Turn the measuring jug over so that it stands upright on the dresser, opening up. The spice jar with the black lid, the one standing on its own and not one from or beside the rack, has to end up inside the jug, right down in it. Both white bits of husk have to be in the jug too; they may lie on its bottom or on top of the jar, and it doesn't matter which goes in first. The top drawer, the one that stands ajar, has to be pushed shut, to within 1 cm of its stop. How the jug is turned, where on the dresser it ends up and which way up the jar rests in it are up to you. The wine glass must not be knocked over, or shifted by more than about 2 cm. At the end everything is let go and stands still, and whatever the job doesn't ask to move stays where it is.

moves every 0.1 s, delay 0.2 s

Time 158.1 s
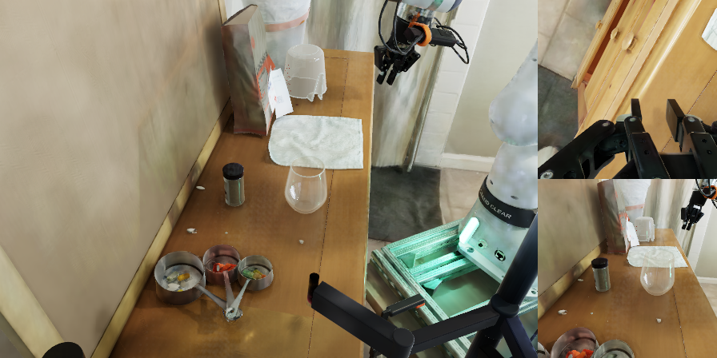C540 R579651534477597498407478470033e616522441

R459467481513501494516
R463476484514501496508
R463485489517502498500
R461491491519502500500
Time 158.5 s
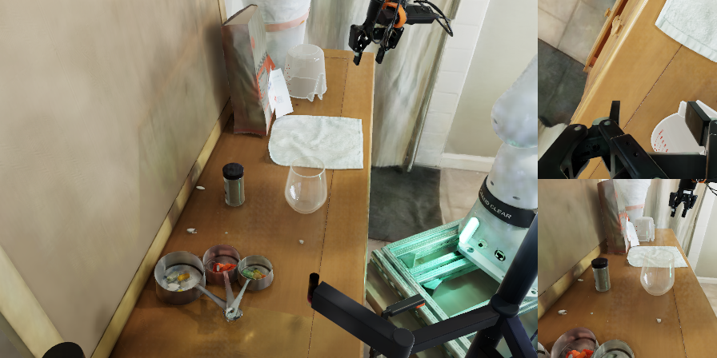C540 R565637531487599508406491467062e618519430

R466495492518501501500
R468499492517501502500
R473501493517501503500
R477502495516501504500
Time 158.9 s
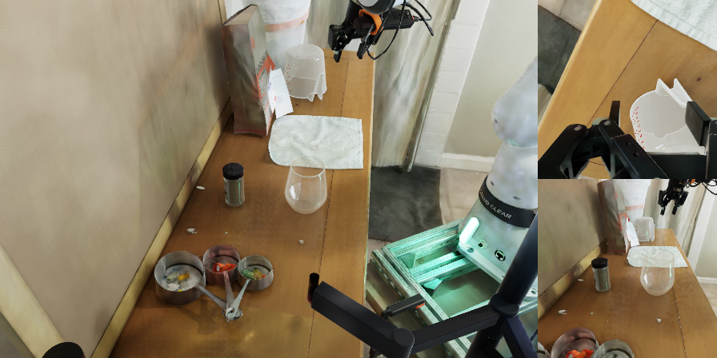C540 R551635530488596526406497467062e617519428

R485503496512501503500
R489505498510501503500
R491505500509501503500
R492505501508501503500
